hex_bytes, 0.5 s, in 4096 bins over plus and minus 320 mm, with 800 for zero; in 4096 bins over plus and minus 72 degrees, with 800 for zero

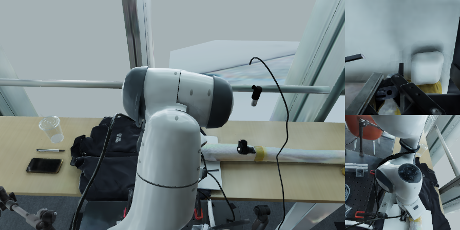R 58 932 640, 4 96 27, -99 0 17, 68. Camera 978, 0 70 71, 100 0 0

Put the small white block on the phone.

8048027FF800800800495
